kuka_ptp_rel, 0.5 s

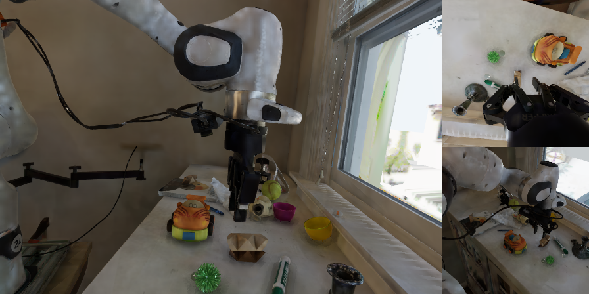R joints -5 -6 -11 -131 -1 125 -10, 477 -138 86, -2 1 -100, 8 100 1, 45. Camera 329 -562 266, 24 96 -14, 97 -23 8

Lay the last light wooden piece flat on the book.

PTP_REL {A1 -0.34, A2 1.32, A3 -0.44, A4 -0.49, A5 0.38, A6 1.89, A7 -0.07}
GRIP(44.1)
